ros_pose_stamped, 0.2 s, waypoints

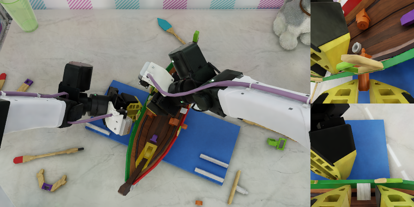R 349 26 93, 26 63 -73, 92 -39 0, 26. L 330 66 66, 11 -89 -44, -65 27 -71, 11. Camera 12 2 714, 46 3 -89, 1 -100 -2
right_pose: {position: {x: 0.3490, y: 0.0263, z: 0.0930}, orientation: {x: -0.776, y: -0.514, z: -0.304, w: 0.204}}
right_gripper: {position: 0.0259}
left_pose: {position: {x: 0.3296, y: 0.0663, z: 0.0662}, orientation: {x: 0.323, y: -0.783, z: 0.512, w: 0.141}}
left_gripper: {position: 0.0109}

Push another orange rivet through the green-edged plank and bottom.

right_pose: {position: {x: 0.3485, y: 0.0270, z: 0.0928}, orientation: {x: -0.776, y: -0.513, z: -0.304, w: 0.205}}
right_gripper: {position: 0.0269}
left_pose: {position: {x: 0.3295, y: 0.0663, z: 0.0661}, orientation: {x: 0.321, y: -0.785, z: 0.511, w: 0.140}}
left_gripper: {position: 0.0000}
